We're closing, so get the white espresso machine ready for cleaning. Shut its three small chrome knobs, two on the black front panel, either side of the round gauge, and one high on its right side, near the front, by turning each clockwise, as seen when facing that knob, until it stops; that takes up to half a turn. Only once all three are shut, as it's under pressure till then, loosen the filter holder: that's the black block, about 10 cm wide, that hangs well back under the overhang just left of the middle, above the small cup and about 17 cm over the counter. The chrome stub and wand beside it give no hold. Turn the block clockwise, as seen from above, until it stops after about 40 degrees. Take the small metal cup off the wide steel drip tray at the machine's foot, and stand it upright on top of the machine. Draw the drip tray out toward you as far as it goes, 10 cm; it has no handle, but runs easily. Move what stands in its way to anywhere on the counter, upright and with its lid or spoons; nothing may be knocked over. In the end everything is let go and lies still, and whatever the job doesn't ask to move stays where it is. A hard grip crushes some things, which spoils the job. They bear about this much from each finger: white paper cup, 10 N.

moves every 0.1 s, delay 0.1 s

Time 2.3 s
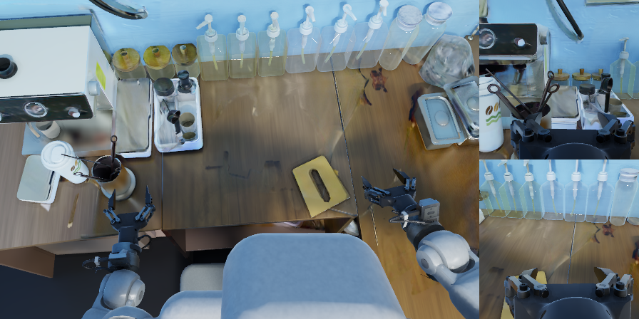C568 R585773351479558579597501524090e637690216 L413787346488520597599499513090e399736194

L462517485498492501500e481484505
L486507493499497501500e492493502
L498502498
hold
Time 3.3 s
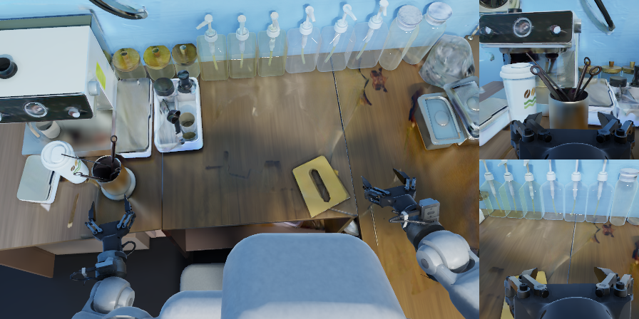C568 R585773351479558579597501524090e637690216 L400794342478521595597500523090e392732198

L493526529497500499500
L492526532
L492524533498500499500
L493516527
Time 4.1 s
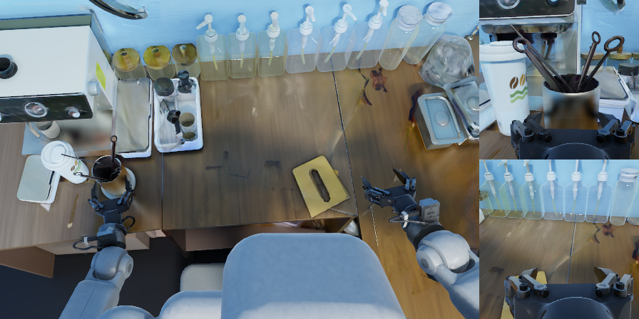C568 R585773351479558579597501524090e637690216 L395807362478526594597500522090e393745214

L498504512
L500503507
L501501503
L502501500500500500486
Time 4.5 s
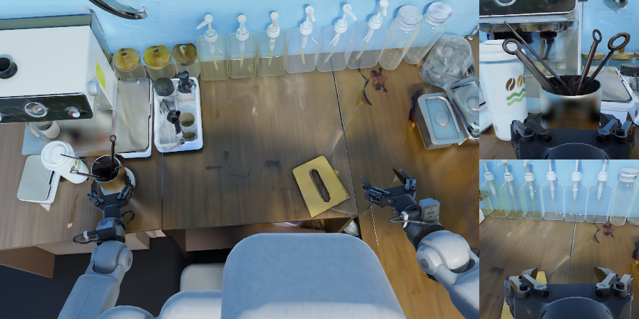C568 R585773351479558579597501524090e637690216 L394808365478526594597500523090e394747217

L501501501500500500486
L501501501500500500489
L501501500500500499489
L501501500500500499489
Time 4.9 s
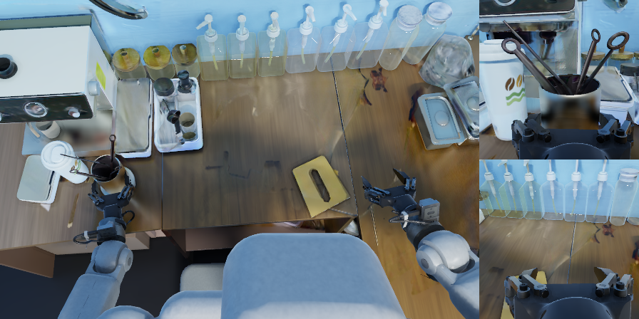C568 R585773351479558579597501524090e637690216 L394808366478526594597500523087e394747217

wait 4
L501495499
L501489499
L500490500
L497492502
L496493503
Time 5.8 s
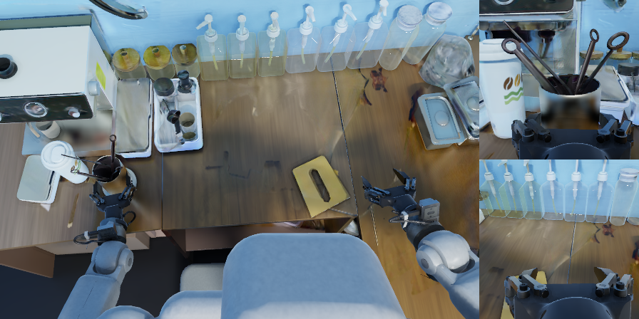C568 R585773351479558579597501524090e637690216 L395808365479527594597499522087e394747216

L496493503
L496493502
L496493503
L498495502
L499497501
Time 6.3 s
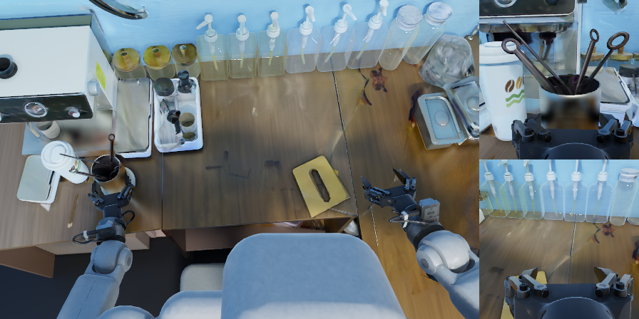C568 R585773351479558579597501524090e637690216 L395807365478527594597500523087e393746216

L499497501
hold
hold
hold
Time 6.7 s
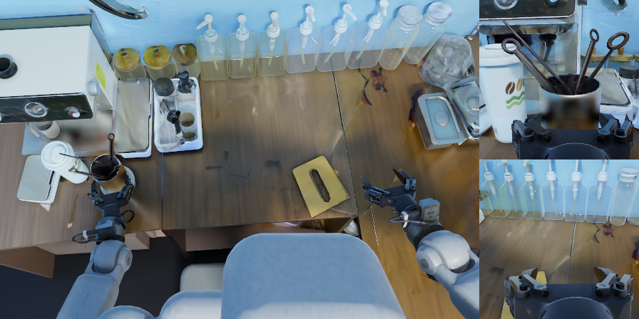C568 R585773351479558579597501524090e637690216 L394806365478526594597500523087e393746216

hold
L507500501500503501490
L515500501500505501490
L530501502500508500490
L542502503499511499490
L551501504499513499490
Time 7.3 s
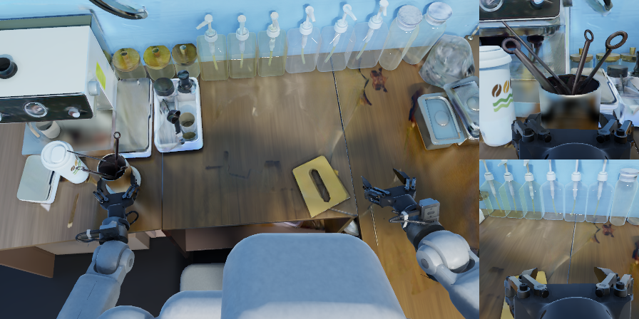C568 R585773351479558579597501524090e637690216 L402806366486526595599501515087e393746217

L555500505500514500490
L559501505500514499490
L558501505500514499490
L558500505500514499490
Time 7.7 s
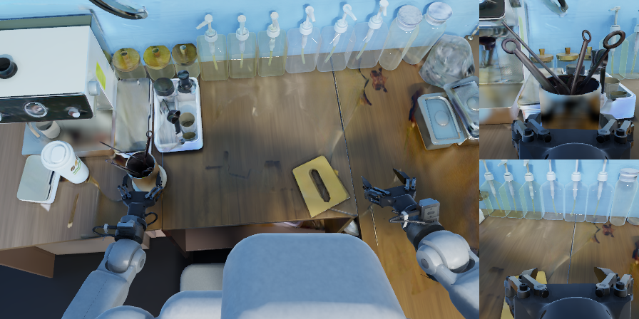C568 R585773351479558579597501524090e637690216 L423806367504526596600501495087e392747220

L559501505499514499490
L559501505500514499490
L560500505500514499490
L558502504499514500490
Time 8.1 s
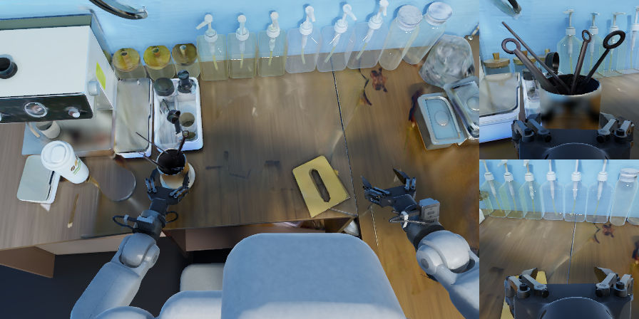C568 R585773351479558579597501524090e637690216 L447805369524526594597501475087e394750226

L559502504500514500490
L554501504500513499490
L551502502499512499490
L537503501499508500490
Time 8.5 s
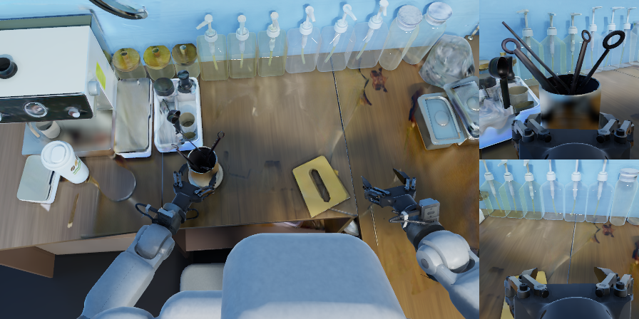C568 R585773351479558579597501524090e637690216 L469806371541526587590501457087e397754233

L528504500500506499490
L516509499499503499490
L508511499
L505508499500500500514
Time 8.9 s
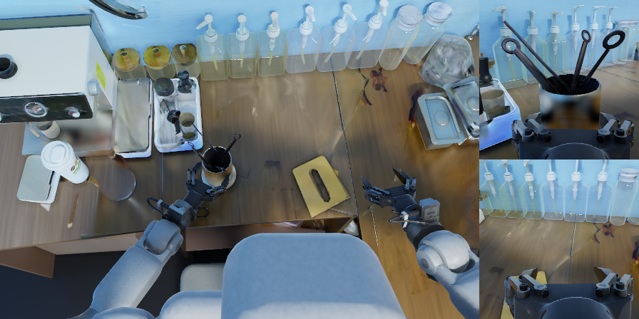C568 R585773351479558579597501524090e637690216 L477808371547527584587501451087e399756236

L504503499
L503502499
L503503498
L503503498
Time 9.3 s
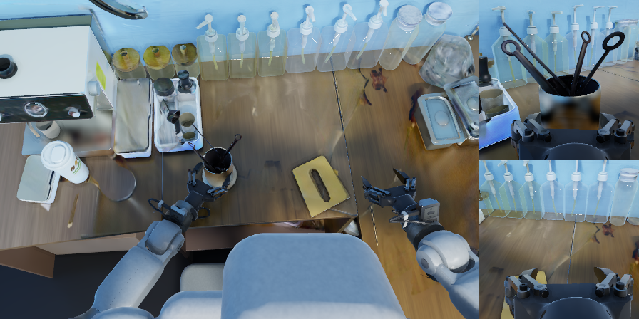C568 R585773351479558579597501524090e637690216 L478808371547525585587501451088e400757236

L503503498
L502503498
L502503498
L501502499
L500502499
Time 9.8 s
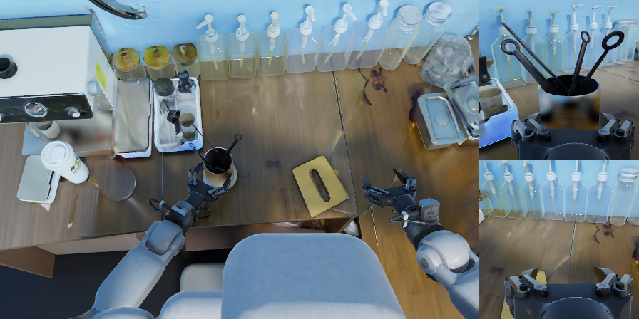C568 R585773351479558579597501524090e637690216 L478808371547526585587501451089e400757236

hold
hold
hold
hold
L497498493
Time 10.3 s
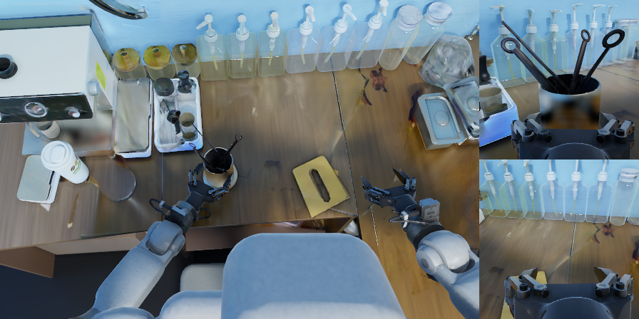C568 R585773351479558579597501524090e637690216 L478809371547526584587501451089e400757236

L493496486
L485492474
L478489466
L471485466501499495477
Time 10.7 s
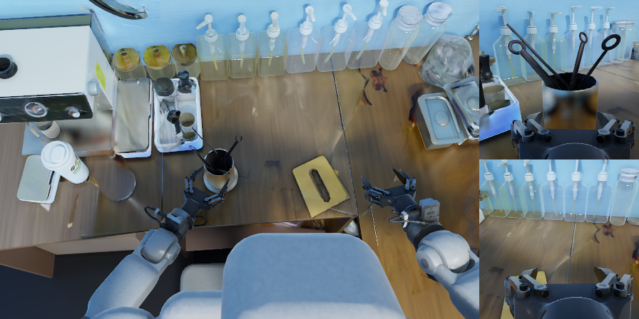C568 R585773351479558579597501524090e637690216 L475807363547526584587500451089e396753231

L466482471503498490477
L457475495506496482484
L453470515507494474500
L446467528509492471500
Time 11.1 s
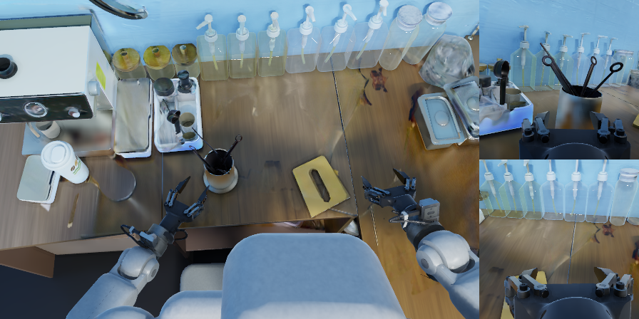C568 R585773351479558579597501524090e637690216 L461797356548510587587482454067e389745223

L448467529509492471500
L450468532510492470500
L452469533510491470500e535531514
L454474535509491469500e542534519
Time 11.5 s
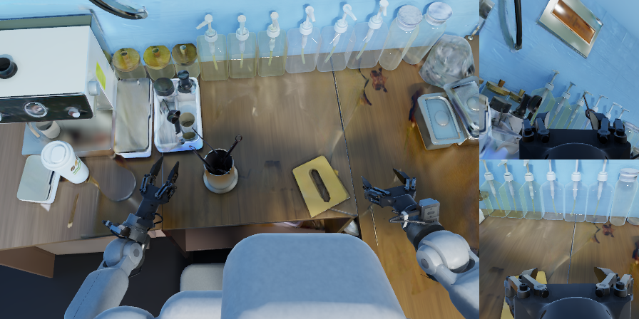C568 R585773351479558579597501524090e637690216 L440781370534475591573446458066e398753227

L454475536510491468500
L455477538510490469500
L457479538509490469500
L458480538509491469500
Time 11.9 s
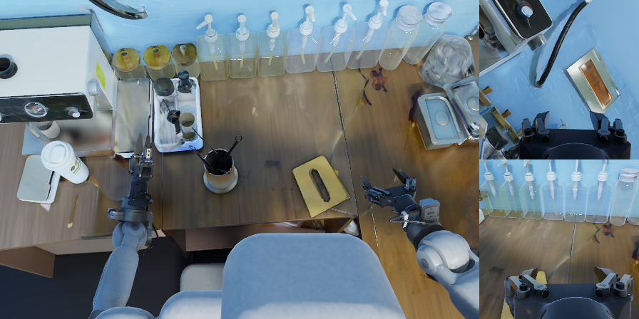C568 R585773351479558579597501524090e637690216 L422771385505454589546422457066e415764239

L458479538510491469500
L458481536509491469500
L458482534509491470500
L463486524507493478500
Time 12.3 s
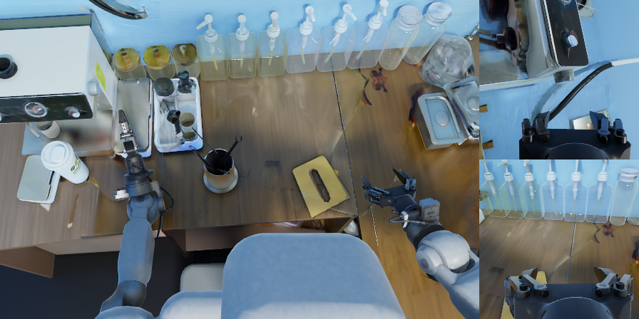C568 R585773351479558579597501524090e637690216 L408764398475449582517414452066e427769253

L470490516505495484500
L481497507502497492500
L495499503e495498505
L498501501e493498501
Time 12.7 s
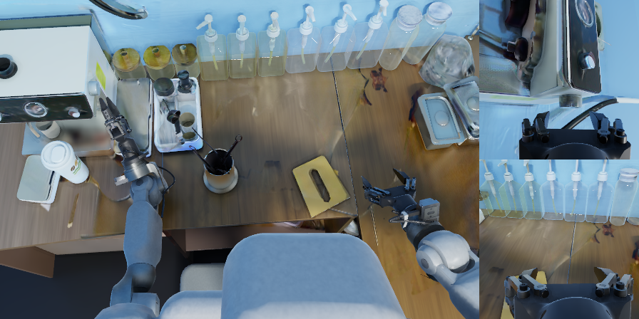C568 R585773351479558579597501524090e637690216 L398761403460450577504415447066e433769262

hold
L499498500
L499498500
L499498500
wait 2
